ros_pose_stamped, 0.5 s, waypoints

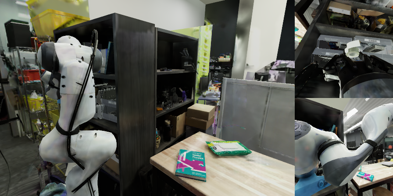R 478 422 289, 72 -23 -65, 21 97 -11, 54. Camera -369 -431 580, 89 40 -23, 41 -91 0
pose: {position: {x: 0.4778, y: 0.4224, z: 0.2885}, orientation: {x: 0.074, y: 0.905, z: -0.096, w: 0.408}}
gripper: {position: 0.0540}

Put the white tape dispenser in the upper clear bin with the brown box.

pose: {position: {x: 0.5189, y: 0.5498, z: 0.3466}, orientation: {x: 0.061, y: 0.847, z: -0.036, w: 0.527}}
gripper: {position: 0.0145}
